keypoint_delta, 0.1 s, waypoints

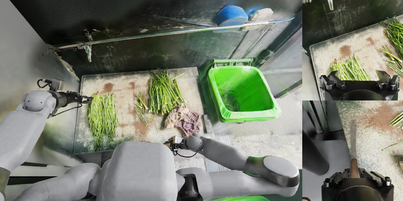R 107 1097 158, -49 87 7, 13 -1 99, 19. L -355 775 379, 19 84 51, 95 -3 -31, 88. Camera 1112, 1 91 41, 100 -1 0

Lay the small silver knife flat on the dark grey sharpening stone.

R501454501502501519497501481
